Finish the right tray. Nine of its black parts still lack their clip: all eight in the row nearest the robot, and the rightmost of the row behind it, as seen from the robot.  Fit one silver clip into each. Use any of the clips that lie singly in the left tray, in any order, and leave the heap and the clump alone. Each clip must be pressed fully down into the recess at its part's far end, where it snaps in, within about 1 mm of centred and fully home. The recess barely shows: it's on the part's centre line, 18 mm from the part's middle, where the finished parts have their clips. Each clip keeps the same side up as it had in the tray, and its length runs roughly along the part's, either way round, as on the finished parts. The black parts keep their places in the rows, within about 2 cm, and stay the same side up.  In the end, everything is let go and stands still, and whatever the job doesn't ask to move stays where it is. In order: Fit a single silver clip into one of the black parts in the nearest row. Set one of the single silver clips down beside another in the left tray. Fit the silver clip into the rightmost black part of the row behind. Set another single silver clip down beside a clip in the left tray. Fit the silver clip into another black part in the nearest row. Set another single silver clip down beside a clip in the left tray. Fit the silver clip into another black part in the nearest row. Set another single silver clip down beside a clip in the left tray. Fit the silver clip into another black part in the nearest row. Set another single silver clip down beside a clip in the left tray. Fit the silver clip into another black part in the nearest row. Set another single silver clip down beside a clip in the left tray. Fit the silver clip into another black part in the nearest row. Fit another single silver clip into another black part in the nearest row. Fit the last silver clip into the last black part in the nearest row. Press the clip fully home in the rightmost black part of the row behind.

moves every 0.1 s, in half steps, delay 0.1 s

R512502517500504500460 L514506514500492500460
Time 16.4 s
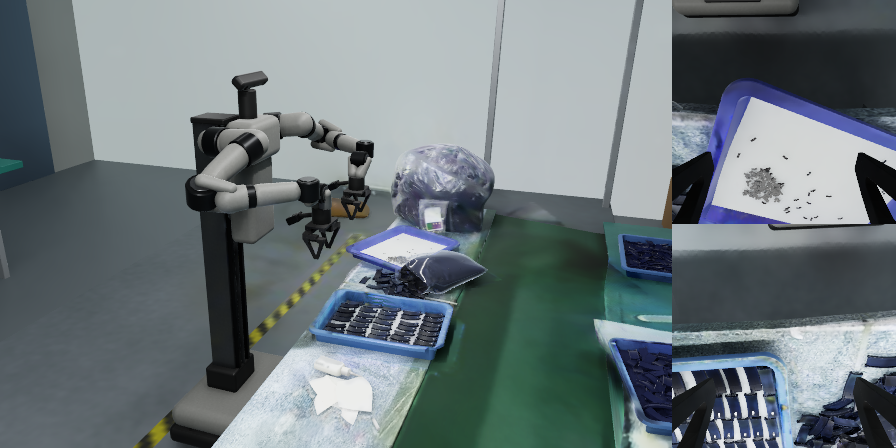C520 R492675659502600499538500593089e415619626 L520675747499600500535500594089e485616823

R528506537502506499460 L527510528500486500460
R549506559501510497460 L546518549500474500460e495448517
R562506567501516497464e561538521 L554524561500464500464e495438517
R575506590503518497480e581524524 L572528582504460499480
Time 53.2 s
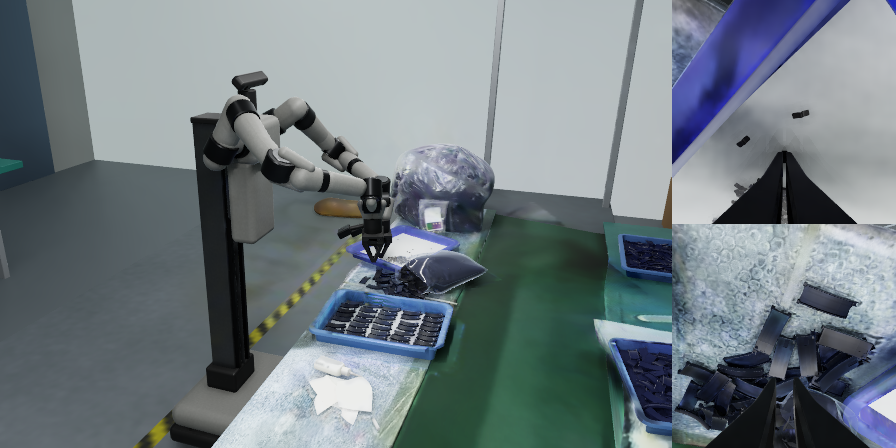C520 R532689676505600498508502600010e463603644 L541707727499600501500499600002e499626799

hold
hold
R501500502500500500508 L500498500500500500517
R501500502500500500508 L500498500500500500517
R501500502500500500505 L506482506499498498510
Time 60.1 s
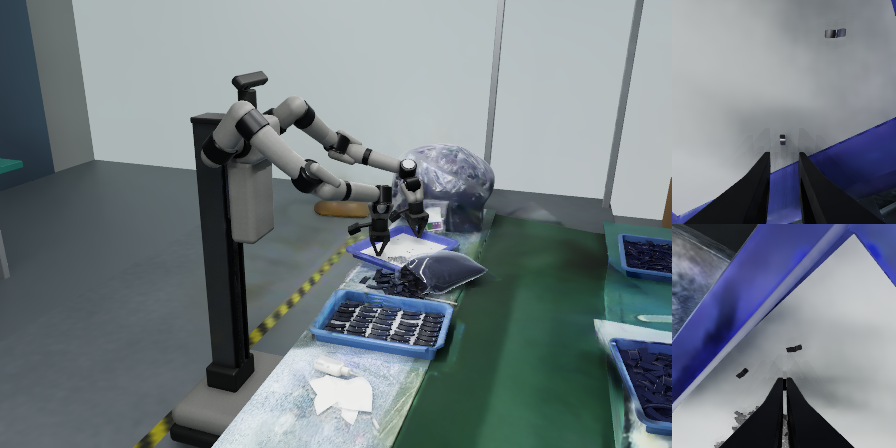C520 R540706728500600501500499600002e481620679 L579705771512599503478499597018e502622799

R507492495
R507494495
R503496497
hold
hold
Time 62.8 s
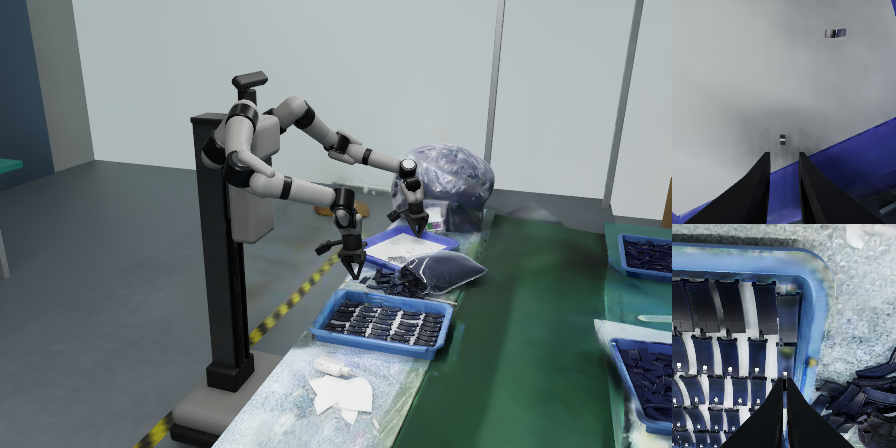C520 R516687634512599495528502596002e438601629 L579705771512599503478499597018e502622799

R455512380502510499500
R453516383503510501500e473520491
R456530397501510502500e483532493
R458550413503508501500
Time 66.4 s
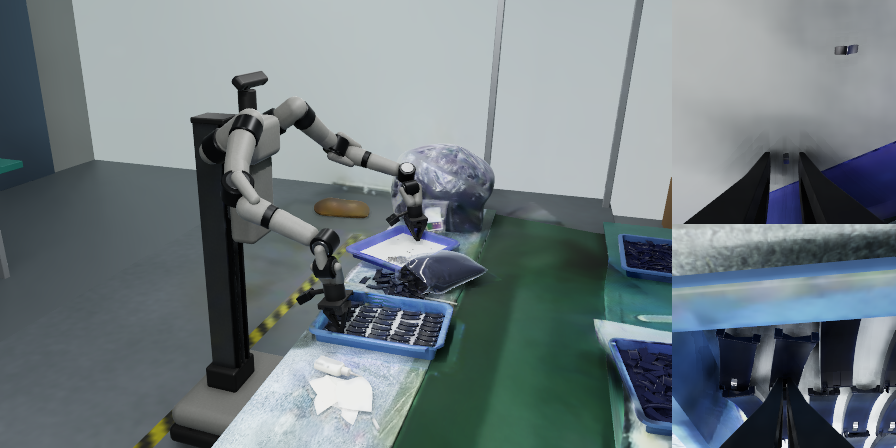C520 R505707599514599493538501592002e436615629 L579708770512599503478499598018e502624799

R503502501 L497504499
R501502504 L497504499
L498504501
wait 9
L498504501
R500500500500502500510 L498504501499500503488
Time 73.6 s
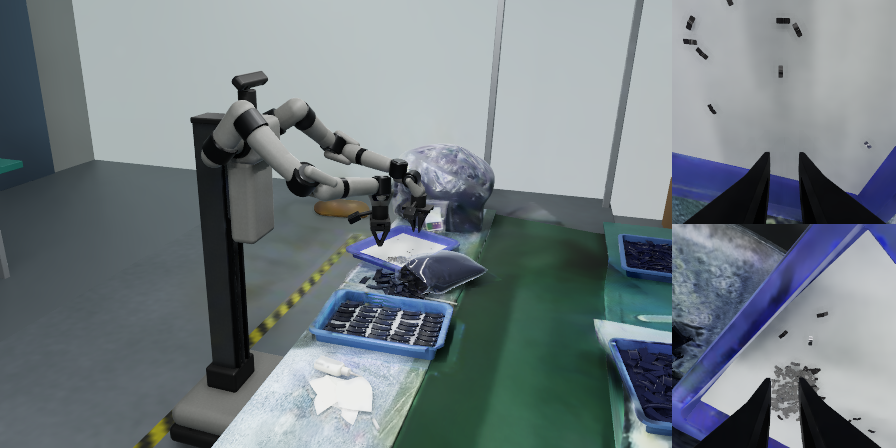C520 R540696723502600497502503600017e478620670 L576695758499600501409499542018e499623803

R498548524
R495538515
R495520510 Le504484501
R496508508 Le504484501
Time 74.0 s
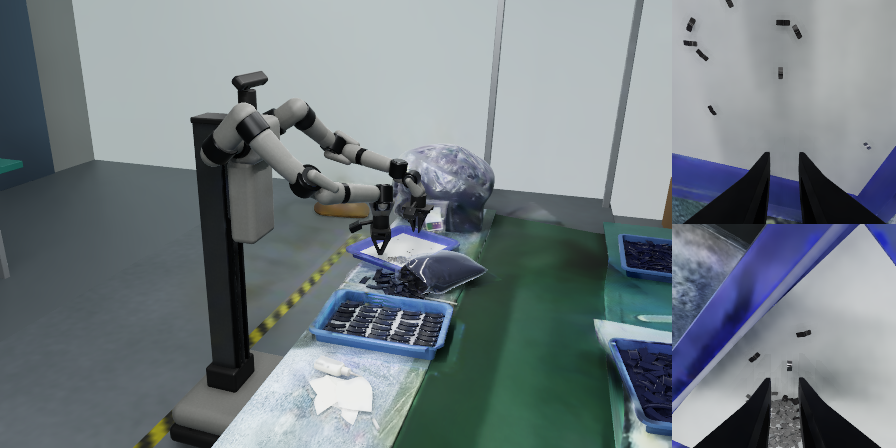C520 R541704726500600498501502600017e480624678 L575695757499600500409499542018e499623803

R496502508 L506494504
R496502506 L507496508
R496504506 L500500506
R497504503 L499502503
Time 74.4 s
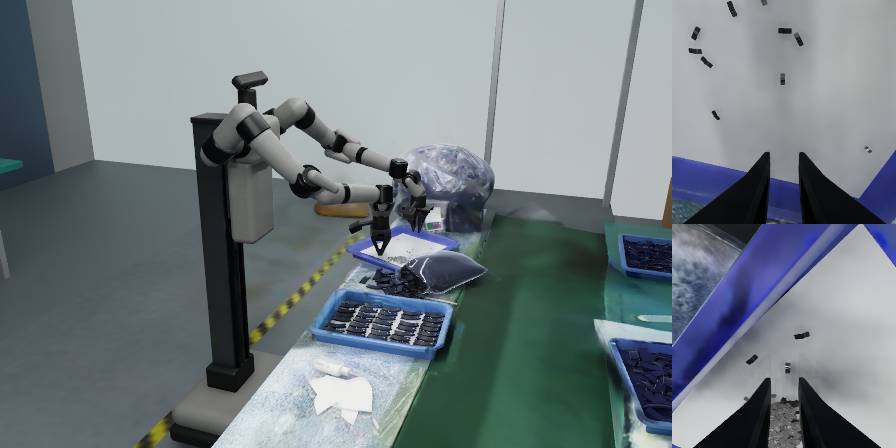C520 R541705727500600498501502600017e480624678 L576695757499600500409499542018e500621803

R497504503
hold
hold
hold
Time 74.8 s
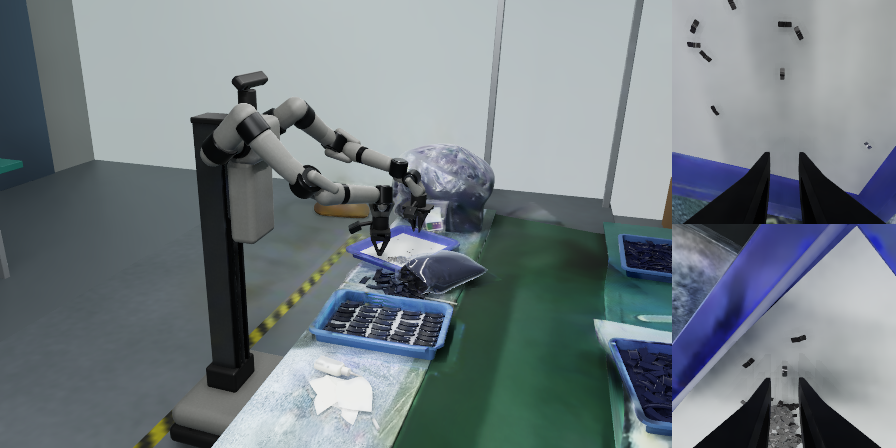C520 R540705727500600499501501600017e480625678 L576694757499600501409499542018e500621803

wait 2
R500506500
R498510501
R496510501
R498508501
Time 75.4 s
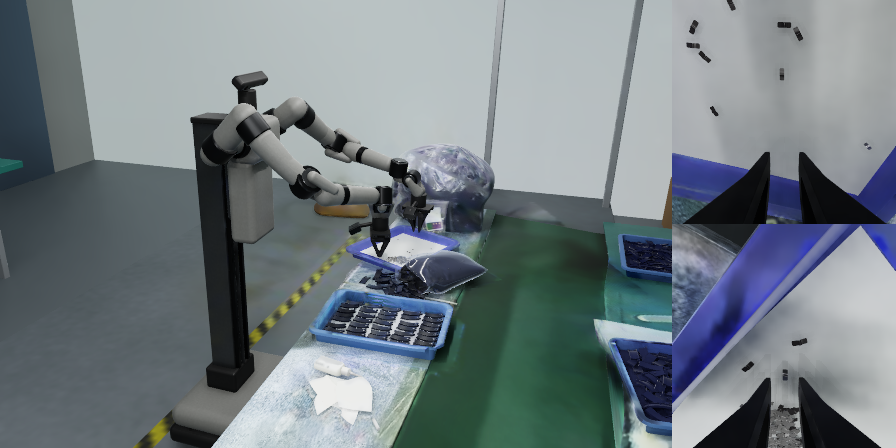C520 R540706727500600499500501600017e480625678 L576694757499600501409499542018e500621803

R500508500
R498508501
R499506503
R501506502
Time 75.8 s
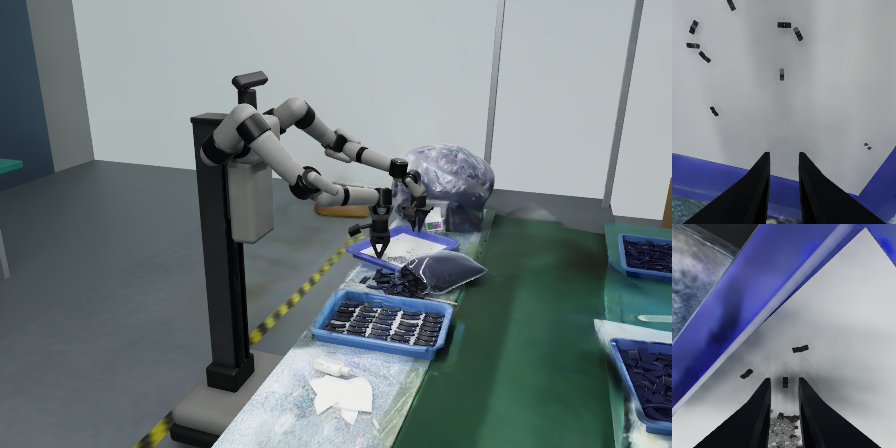C520 R540708727500600499500501600017e479626679 L576694757499600501409499542018e500621803

R501504502
R500504500
R500506500
R500504500
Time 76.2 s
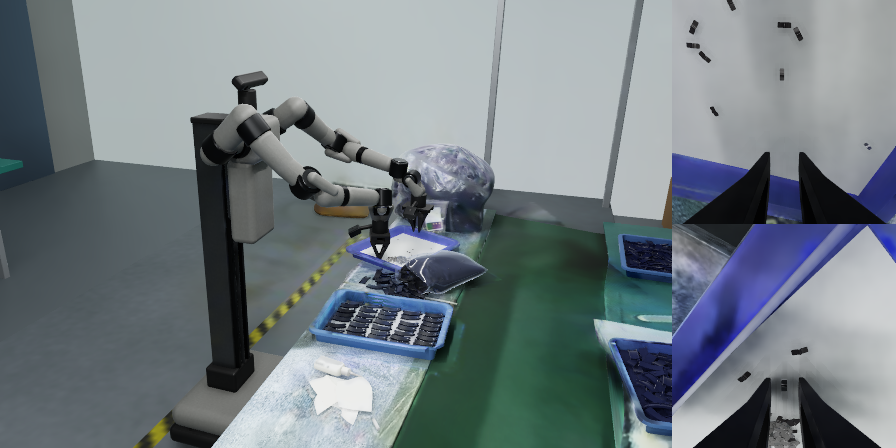C520 R540708727500600499500501600017e480626679 L576694757499600501409499542018e500621803

R498504501
R497504499
R497504499
R498504501
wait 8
R497504499500500500488
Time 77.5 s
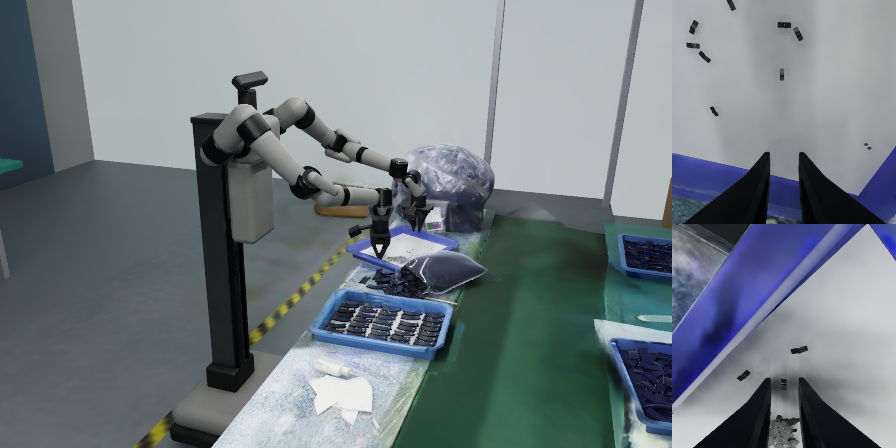C520 R540708727500600500500500600017e480626680 L576694757499600501409499542018e500621803

R497504499500500500488
R498504501498500501495
R501500496
R499498496
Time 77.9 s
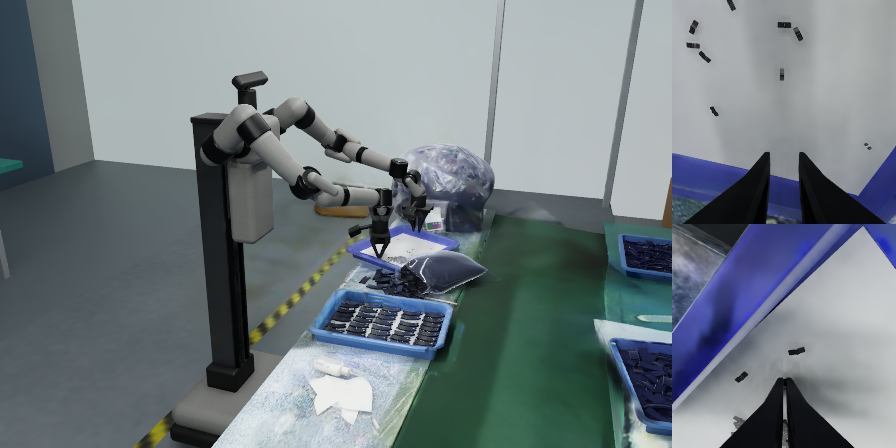C520 R540708728500600500500500600002e480626680 L576694757499600501409499542018e500621803

R501498496
R500486494
R501470496
R504474494
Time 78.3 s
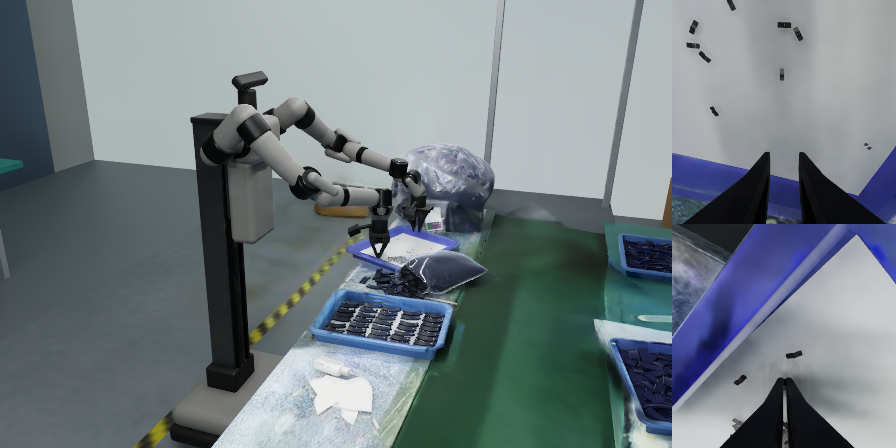C520 R538707728498600501500499600002e479626679 L576694757499600501409499542018e500621803

R510484492
R505492492
R506494494
R506494494
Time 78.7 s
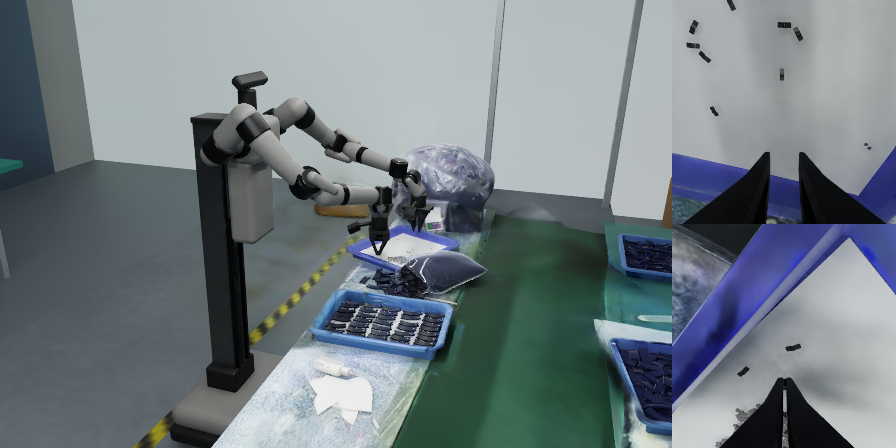C520 R539706728499600500500500600002e479625678 L576694757499600501409499542018e500621803

R507492495
R504494494
R503496497
hold
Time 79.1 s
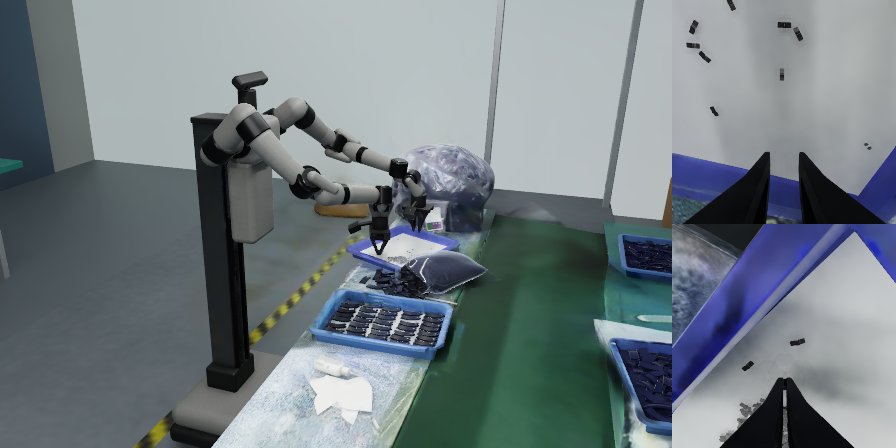C520 R540705727500600499500501600002e479624677 L576694757499600501409499542018e500621803

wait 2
R499478496499502498500
R498458494
R497438474501504496500
R490434450499506496500
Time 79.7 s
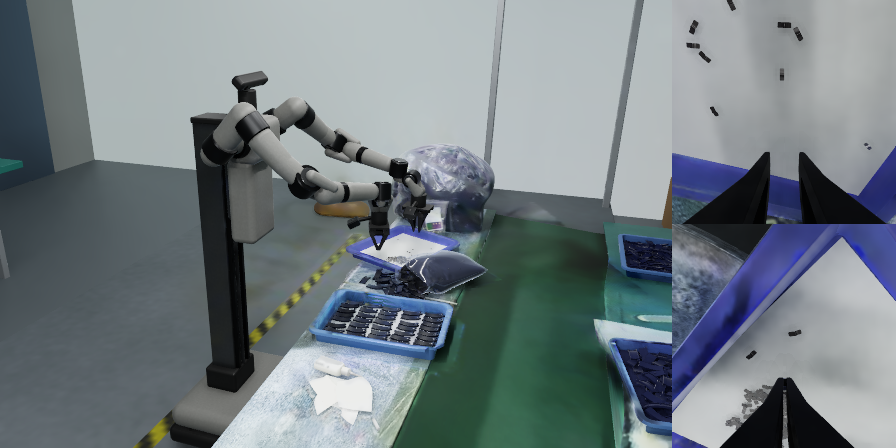C520 R539697727501600500502500600002e477622671 L576694757499600501409499542018e500621803

R479452408497508497500
R473468378497510497500 Le503486501
R465490362497510497500 Le504484501
R465502362499510496500 L503496503
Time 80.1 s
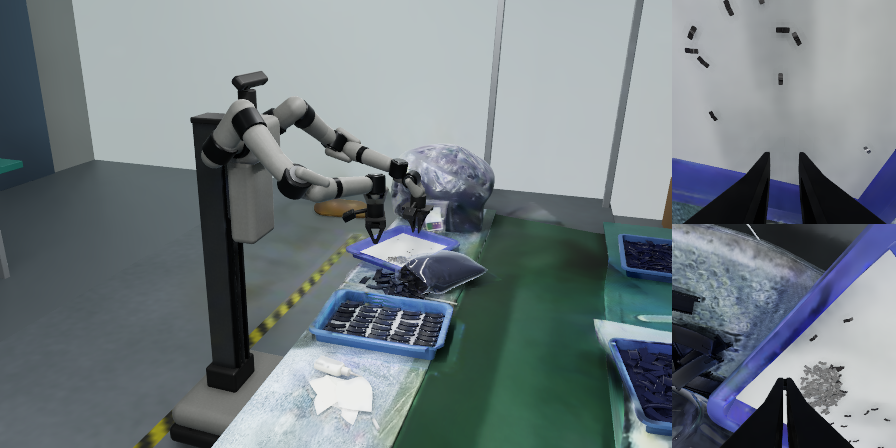C520 R535689710503600499506501600002e471618656 L575695756499600500410499543018e500620803

R465504368501508496500 L504496505
R465502368499506496500
R464502371499506496500
R463502373501508497500
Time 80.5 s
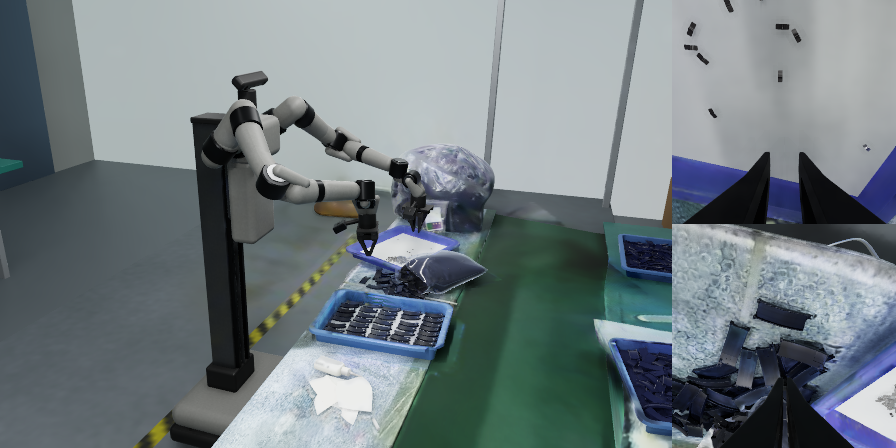C520 R527688680507600497512502599002e456613640 L576694757499600500409499542018e501619803

R461504374501508497500
R458506373499506498500e433496461
R457508375499506498500e435500466
R454512378502508499500 Le504488499
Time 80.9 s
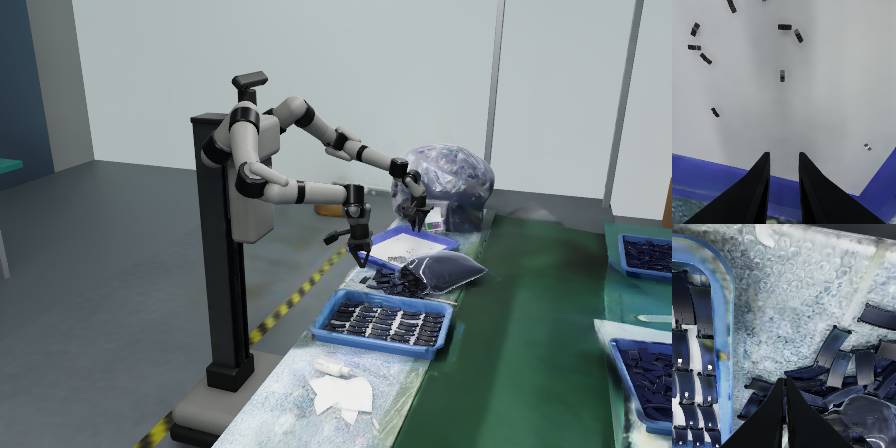C520 R521687654511599496517502598002e444609631 L576694757499600500409499542018e501619803

R452512379502506499500 Le504486499
R456508378501506497500 L503496501
R455508376500508500500 L504496501
R452514379500508500500
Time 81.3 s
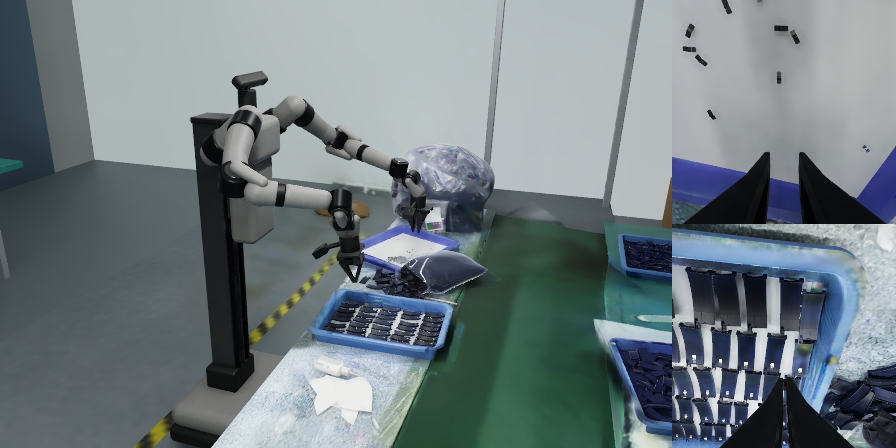C520 R514687629514599496522502598002e434609627 L575695757499600500409499542018e501618803

R457532392502508499500 L494514483
R457546405503506501500 L488528468
R466562442503506503500 L481542454
R477568472504504501500 L478548446
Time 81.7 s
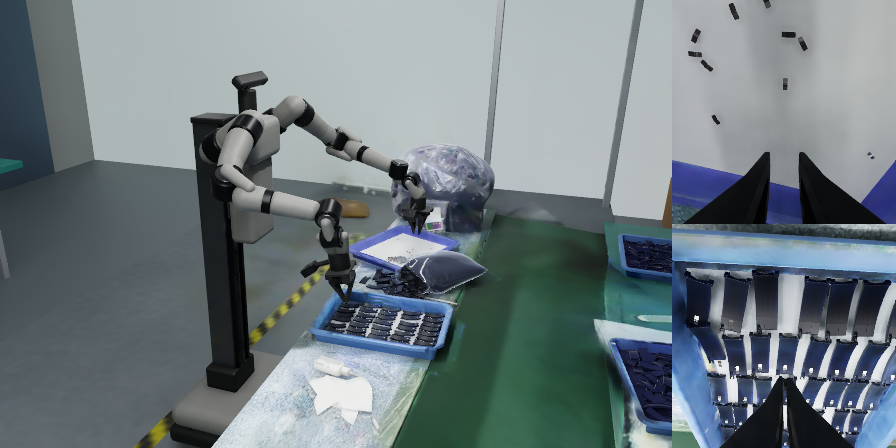C520 R508692609515599493526503596002e430611626 L575697754500600501409500541018e502619801

R496556499506502498500 L481546464
R497542503 L486540478
R501520502 L495522491
R501508504 L495510498
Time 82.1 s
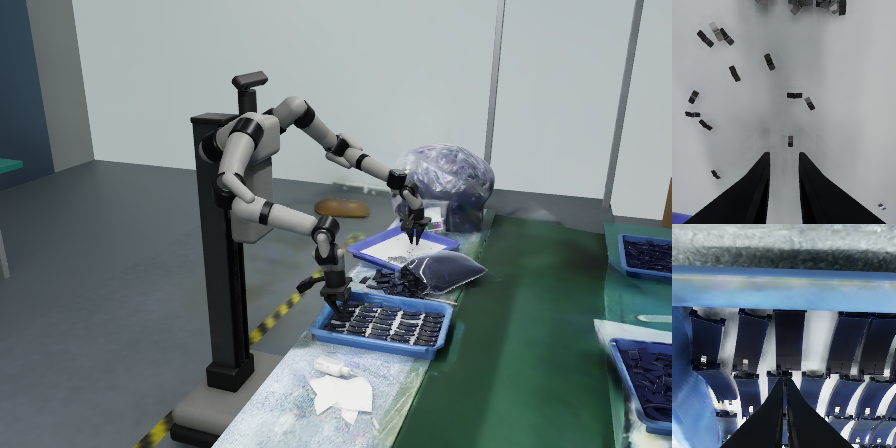C520 R506701607515599494527502596002e431616627 L573704748500600500409500542018e502623797

R499506504 L495506498
R499506503 L495506498
R499504503 L495506498
R499506504 L496506499
R499504503 L497504499
